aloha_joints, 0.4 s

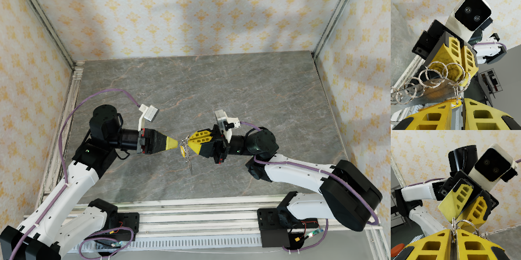R joints 44 72 26 70 -45 41, 152 10 318, -4 96 29, 91 15 -38, 3. L joints -22 53 43 -3 70 -50, 150 60 318, -10 -99 -8, -47 -3 88, 9. Camera -170 -3 975, 48 0 -88, -3 -100 -2
[-0.379, 0.924, 0.748, -0.048, 1.228, -0.877, 0.09, 0.773, 1.251, 0.460, 1.215, -0.793, 0.712, 0.04]

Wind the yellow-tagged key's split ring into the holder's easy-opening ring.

[-0.393, 0.926, 0.728, -0.005, 1.229, -0.877, 0.09, 0.773, 1.251, 0.460, 1.215, -0.793, 0.712, 0.00]
